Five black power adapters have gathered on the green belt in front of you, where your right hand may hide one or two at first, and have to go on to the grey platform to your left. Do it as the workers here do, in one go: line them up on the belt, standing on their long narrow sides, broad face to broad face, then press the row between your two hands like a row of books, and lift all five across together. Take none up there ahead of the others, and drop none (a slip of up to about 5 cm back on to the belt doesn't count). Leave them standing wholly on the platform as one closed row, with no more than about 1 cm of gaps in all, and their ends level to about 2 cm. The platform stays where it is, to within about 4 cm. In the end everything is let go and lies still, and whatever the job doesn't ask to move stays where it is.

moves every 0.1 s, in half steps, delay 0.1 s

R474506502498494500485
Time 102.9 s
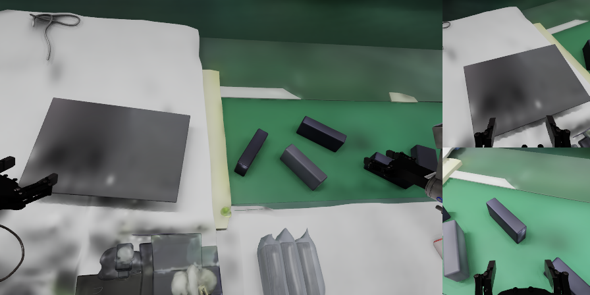C559 R619653335471559575594502534070e629641211 L432618300528557577594501465071e438619182

R446512504496488498485
R417516508496480496491
R403518509496476496500
R399520508496476496500
R401520509494476496500
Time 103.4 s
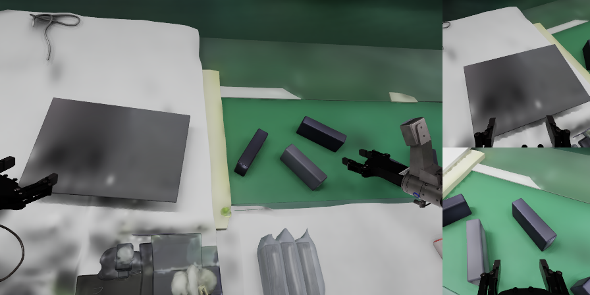C559 R599657337461563567587501549056e629641216 L432618300528557577594501465071e438619182

R411516507494478496500
R421512508496482498500
R435512507498484498500
R443512506498486498500
R456508505498490498500
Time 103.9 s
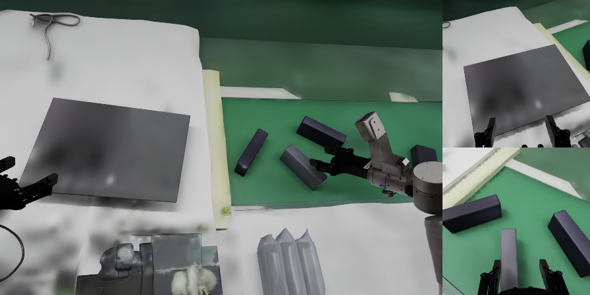C559 R580661338453566558578500562056e628641224 L432618300528557577594501465071e438619182

R466504503498492500500
R482502501
R494500502
R496500500
R496502500
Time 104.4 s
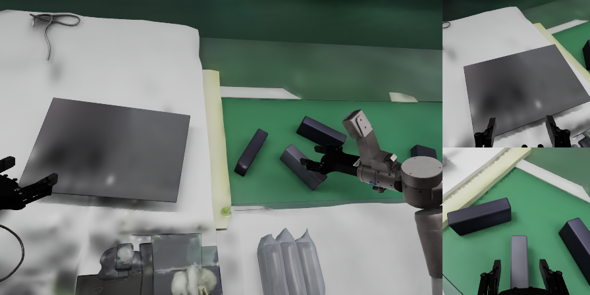C559 R576662339451567556576500565056e627641227 L432618300528557577594501465071e438619182

R496502498
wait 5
R500522500
R502542500
R504552498500502498500
R504546500
R502536498
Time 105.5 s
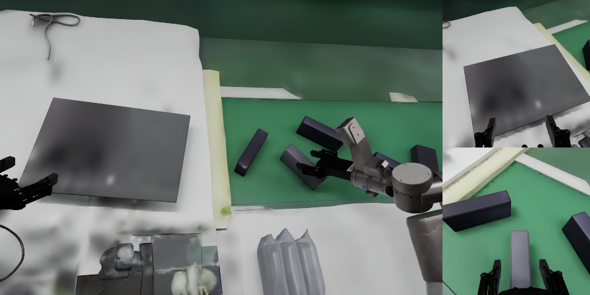C559 R576670339452567557576499565056e626642225 L432618300528557577594501465071e438619182

R502528500
R502514500
R502506500
hold
hold
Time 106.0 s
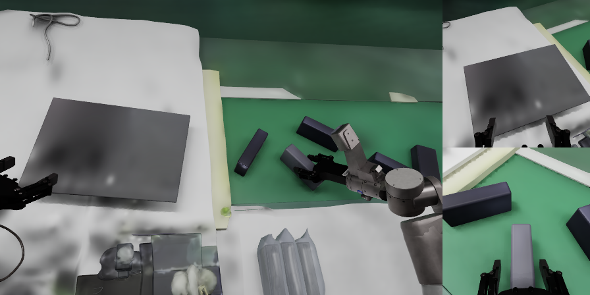C559 R576673338452567557576500565056e625642223 L432618300528557577594501465071e438619182

R502500502500502500460
R502500502500502500460
R502500500500500500460
R500500500500500500468
R500500500500500500468
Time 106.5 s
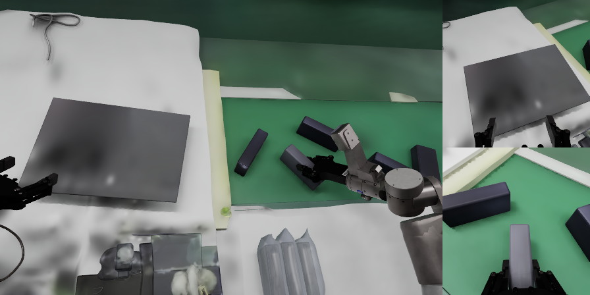C559 R576673339452567557576499565032e624643223 L432618300528557577594501465071e438619182

R500500500500500500468
R495488508500510500490
R493476515500520500490
R486470525502530502490
R478468530504534502490
R472474532504538502490
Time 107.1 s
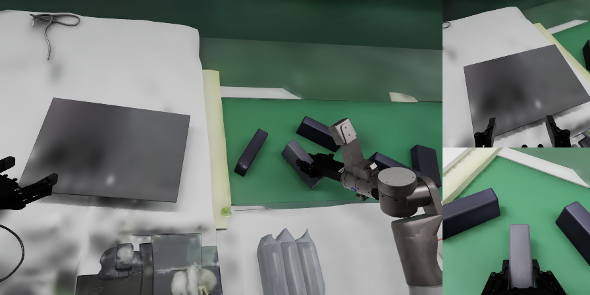C559 R576671342466568565588499547032e613644223 L432618300528557577594501465071e438619182

R470482532502540502490
R468490530502536504490
R470496528502534504490
R476502526502532504490e439490511
R476504524502528504490e482494521
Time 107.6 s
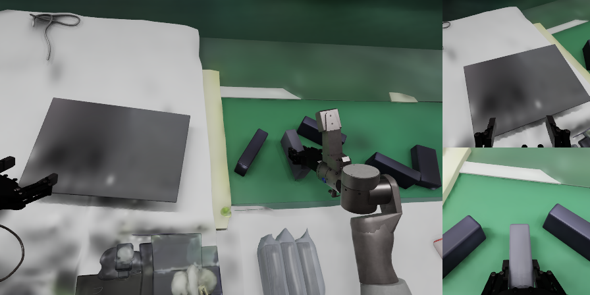C559 R571671349490568573599500514032e591644224 L432618300528557577594501465071e438619182

R484506521502522500490
R487504519502516498490
R489502515502512500490
R489500513502510500490
R493500508
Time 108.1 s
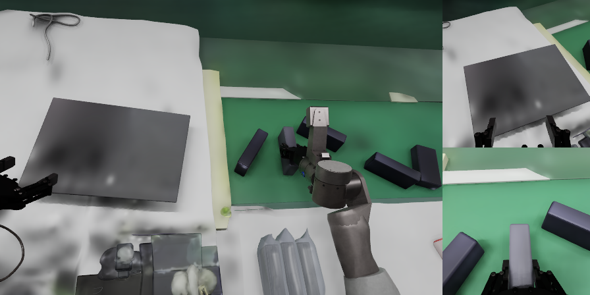C559 R569673353502567574600500498031e588643228 L432618300528557577594501465071e438619182

R494500502
R496500500
R496500502
R496500502
R496500500
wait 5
R498500500500498500514
R498500500500498500511
R498500500500500500508
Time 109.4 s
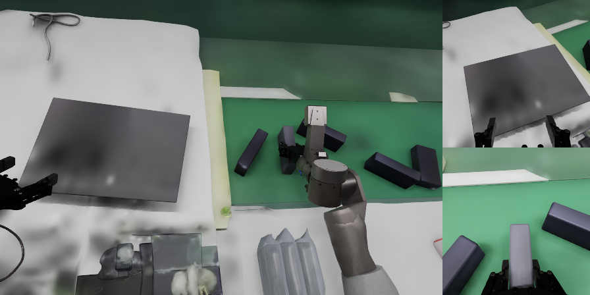C559 R567673353501567574600500498041e588643229 L432618300528557577594501465071e438619182

R506498500
R506498500
R504498502
R510468505500494500500
R515438507500486500500
R527414518504478500500
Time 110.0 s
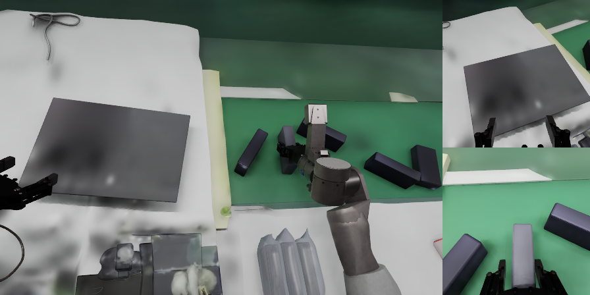C559 R569668353498568573600500503041e594642232 L432618300528557577594501465071e438619182

R532412523504470500500e606498556
R546424528504464498500e641484565
R554436530504460494500
R558458530504458494500
R558472530504456496500
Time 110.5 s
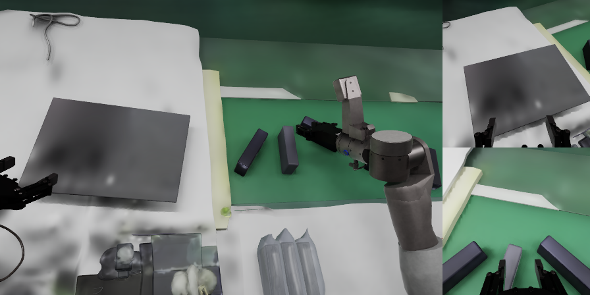C559 R575652359470566569592502539041e622636244 L432618300528557577594501465071e438619182

R564494529500458494500
R564502529500458494500
R560514527500458494500
R560522527500462496500
R552528524500466496500
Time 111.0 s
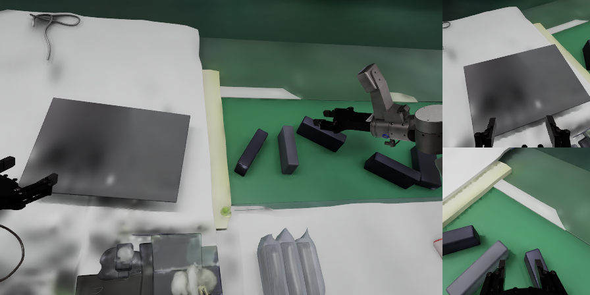C559 R587653364445566551569501573041e646619254 L432618300528557577594501465071e438619182

R545532521500470496500
R535532519498476498500
R529532516498482500500
R517524511500486500500
R511520509500490500500
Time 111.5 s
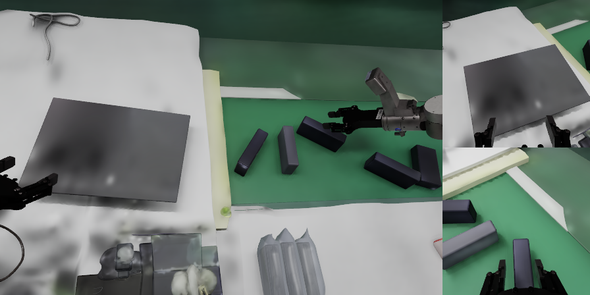C559 R596661368436567538551500586041e646612261 L432618300528557577594501465071e438619182

R504510506
R500504502
hold
hold
R498522498500498500514
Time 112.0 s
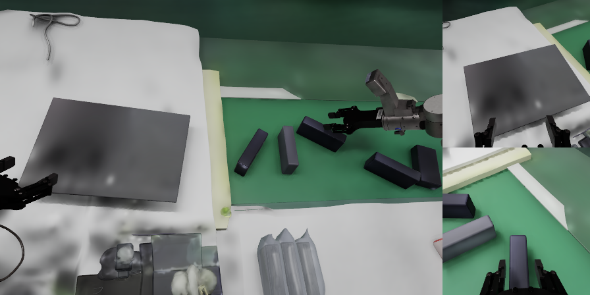C559 R596662369435566537549500587041e644611264 L432618300528557577594501465071e438619182

R498542498500500500514
R500552498498502500509
R500548498
R500536498
R500528498
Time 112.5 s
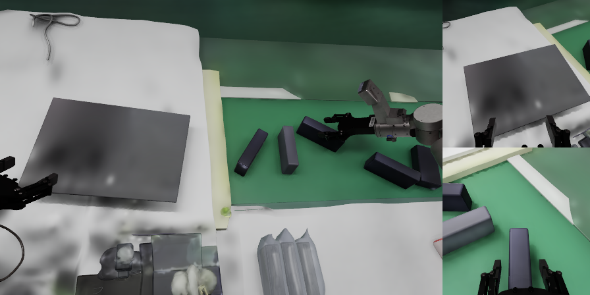C559 R596672368435566537549500587055e642613264 L432618300528557577594501465071e438619182

R500516500
R500508500
hold
hold
hold
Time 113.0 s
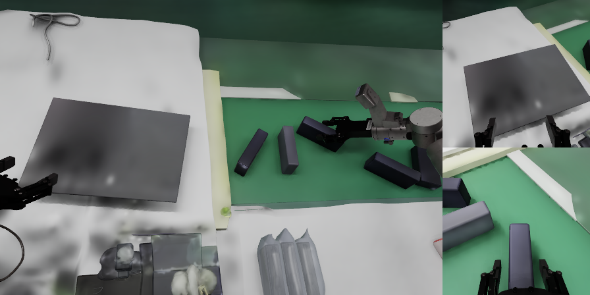C559 R596674368435566537549500587055e641613265 L432618300528557577594501465071e438619182

R498502500500500498460
R500500500500500498460
R500500500500500500460
R500500500500500500467
R500500500500500500467
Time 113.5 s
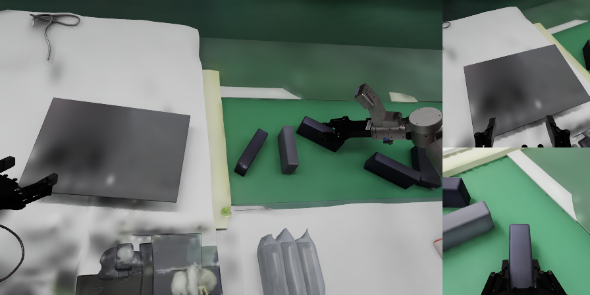C559 R596674368435567537549500587033e642614263 L432618300528557577594501465071e439620183

R500500500500500500467
R496494496500510500490 L525510512
R491488489500520500490 L552520524500502500500
R485480481500528500490 L584530534502506498500
R482472479502534502490 L595536541502506498500e515522517
R478466474502536502490 L607540544500508498500e512522523
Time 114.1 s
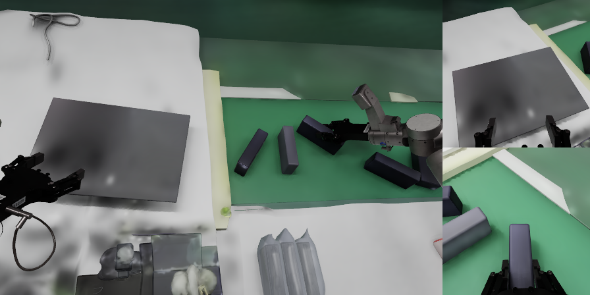C559 R594671366445568550567500574033e644619255 L446623307529556577593501464071e442624186

R476468472502538502490 L613544543500508500500
R474466474504540502490 L617542547502508498500
R470466474502540502490 L619540547502508496500
R466466473502538504490 L617540547502508498500
R468464475504540504490 L617538547502508498500e526530550
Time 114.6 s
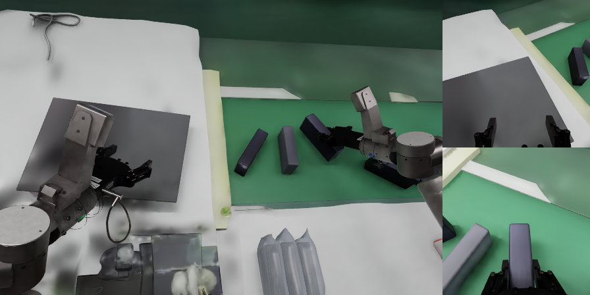C559 R591665360470568567590498543033e638631242 L473635319532556576592501460071e448632196

R470466478502538504490 L617540547500508496500e528528554
R468466477502536506490 L615542547500508498500
R475468484504532504490 L615542547502508498500
R475474484504528504490 L617540547502508496500
R481478487502524504490 L615542547500508498500
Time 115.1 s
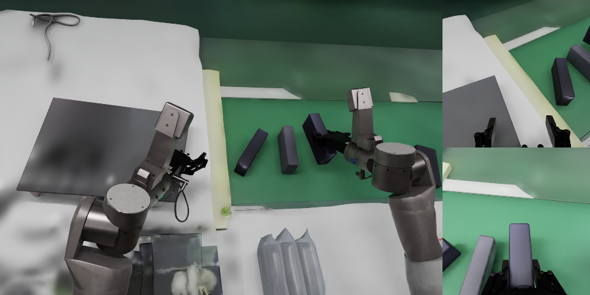C559 R586659355493567574599498511033e616642236 L500646331537554575589501455071e459640209

R481480489502520504490 L615540547500508498500
R488482493502516502490e464502499 L611540547500508498500
R490486493502512502490e484500503 L607540544500506498500
R496486500502506500490 L593534539500506498500
R496488504 L586530535
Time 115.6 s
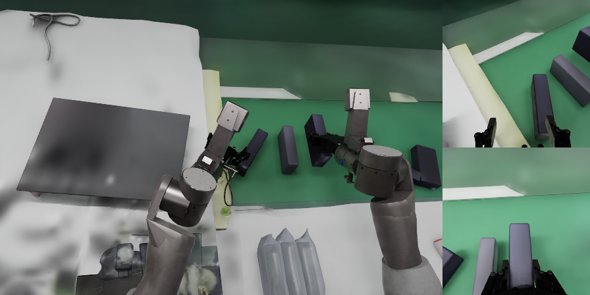C559 R584657352502568574600499498033e605643234 L527656343542554573587500450071e472643221

R498492504 L566526531502502500500
R500494502e527498510 L560522525502504498500
R500494502e533496511 L545518519
R506492504 L537514515
R504494502 L521506508
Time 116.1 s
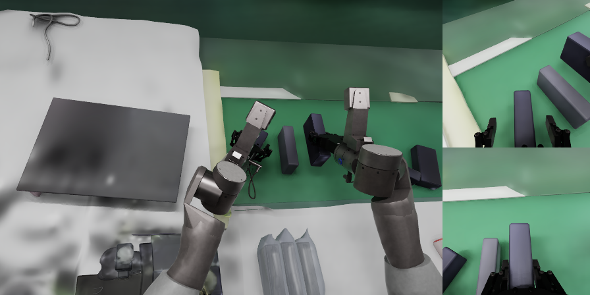C559 R584656353502567574600499498033e607643235 L540662349543553573586500449071e480644227

L508502503e493496510
Le489496507
hold
hold
hold
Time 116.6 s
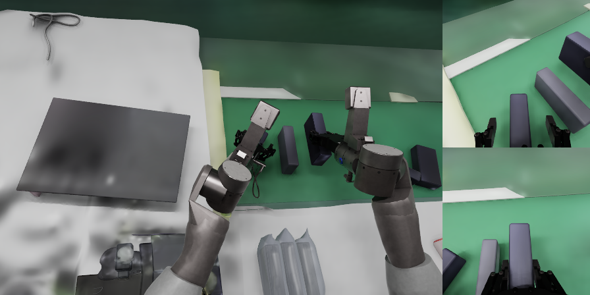C559 R584656353502567574600500498033e608643236 L541662349543553573586500449071e480643228

hold
hold
hold
R500524500
R500546500
R500568496
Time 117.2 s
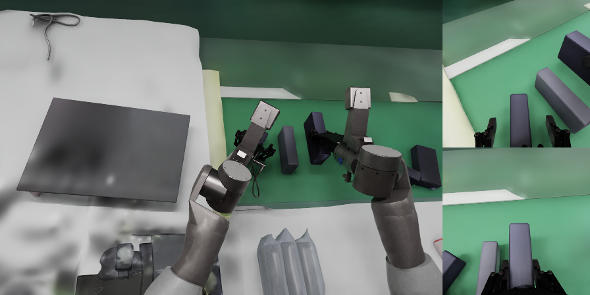C559 R583659353502566575600500498033e610643235 L541662349544553573586500449071e480643228

R500568496
R502560494e533498492
R502552494e530496496
R504540496
R500532498
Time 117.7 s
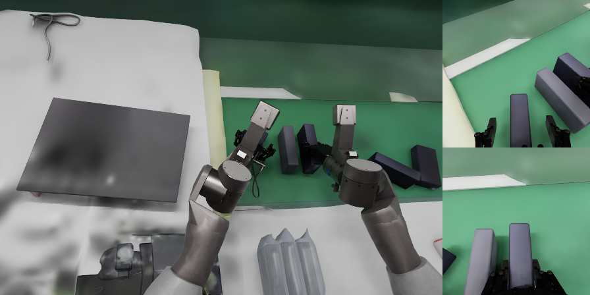C559 R584672353502567575600500498033e616643233 L541662349544553573586500449071e480643228

R500518498
R502508498
R502504498
R500504498
R500504498
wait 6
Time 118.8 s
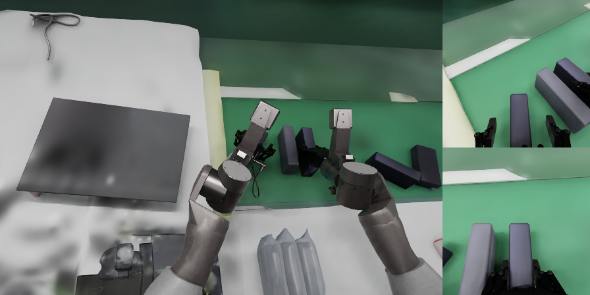C559 R584674353502567574600500498033e616643233 L541662349544553573586500449071e480643228

R500500500500500500514 L500500500500502500486
R500500500500500500509 L500500500500502500486
R500500500500500500507 L500500500500500500491
hold
hold
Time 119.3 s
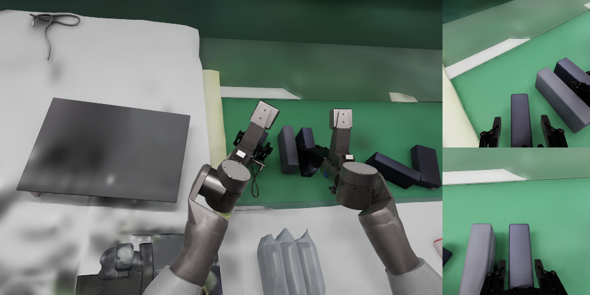C559 R584674353502567574600500498042e616643233 L541662349544553573586500449057e480643228

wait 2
R502470500 L502522500
R502438500 L502542502
R516420501502502502500 L500554498
R530424498500504502500 L500548500
R560442497500506500500 L500538500
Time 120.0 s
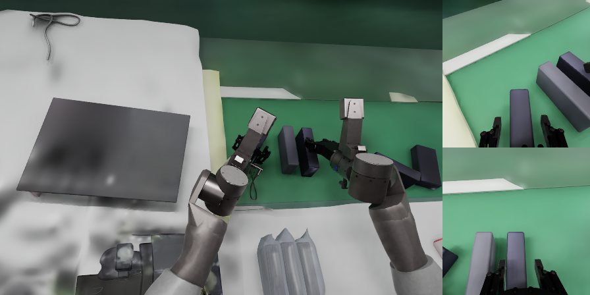C559 R587661352503568573600499497042e617642234 L541670350544552573586500448057e480644227

R577454494500506502500e538492503 L500530498
R607480488496508500500e563488495 L500516498
R629494488494510498500 L500506498e487496507
R636508484494510498500 Le485496509
R634512482494510498500
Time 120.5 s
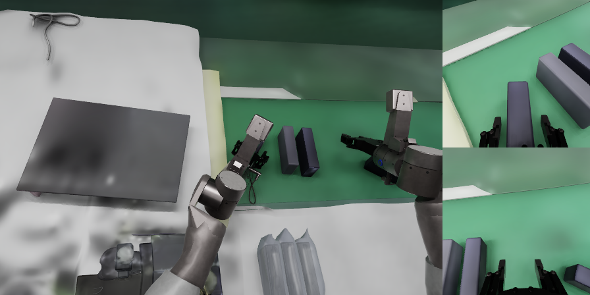C559 R613655350506570571600501491042e628639232 L542674349544553573586500448057e479644227

R636516480492512497500
R636518482492512499500e594456473
R636518482494510500500e602446472
R646516481492510493500
R636518480492510497500
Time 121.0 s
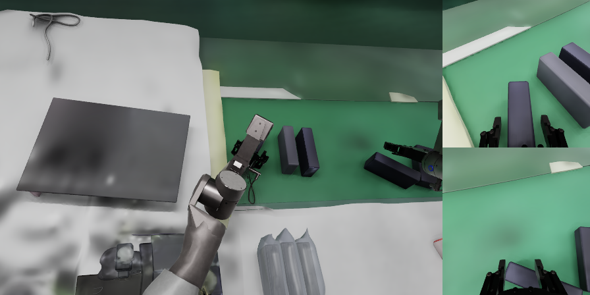C559 R646659346511574567599501483042e648630226 L542674350544553573586500448057e478643228

R630516482494510500500
R616516483494510500500e561442483 Le487496507
R604514484494510500500e555442488 Le487496509
R587512485492506497500
R573512488494506498500
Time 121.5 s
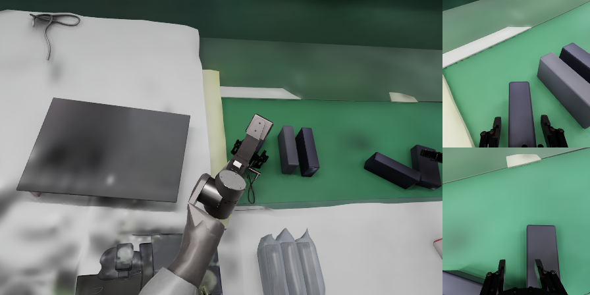C559 R673662343515577562597501476042e661618222 L541674350544553573586500448057e477643228

R555508492
R543508491e522470496
R525504494e516476497
R511504493
R500506496
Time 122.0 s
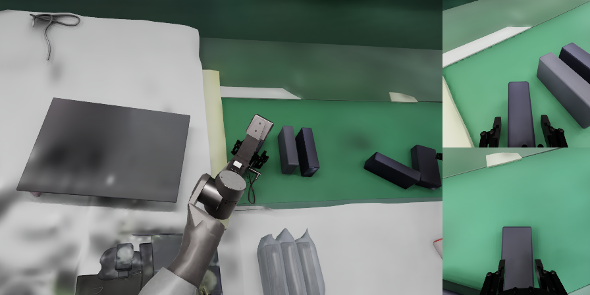C559 R681662341517577562597500474042e665613221 L542674350544553573586500448057e477643228

R500504498
hold
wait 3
L500500500500500500460
L500500500500500500460
L500500500500500500460
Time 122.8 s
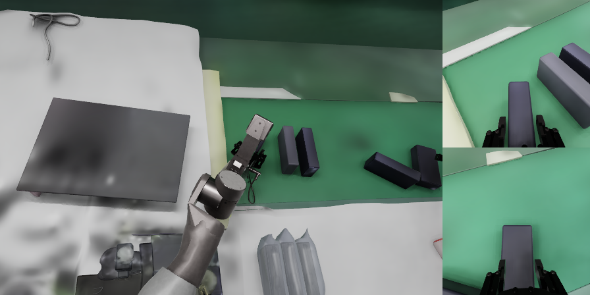C559 R681663341517577561597500474042e665613221 L541674350544553573586500449034e477643229

L500500500500500500467
L500500500500500500467
L500500500500500500467
L508494503500490500490
L514486505500480500490
L528476506500474498490
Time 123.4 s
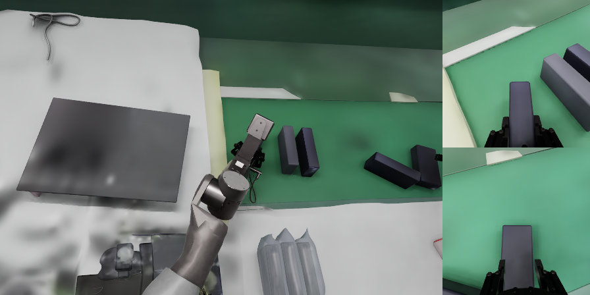C559 R681663341517577561597500474042e665613221 L542673350538553576589501455034e482643228

L531470508500468498490
L535474509500468498490
L534484507500468496490e566492509
L528498506500472498490e547490516
L528500506500478500490
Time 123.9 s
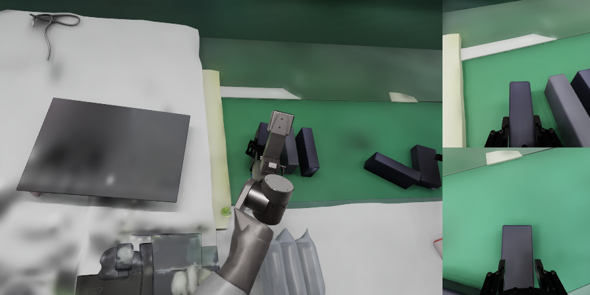C559 R681663341517577561597500474042e665613221 L547670352514553584599501483034e498643228

L526508506500480498490
L521514508502484500490
L515516507502488502490
L512512505502492500490
L508502505
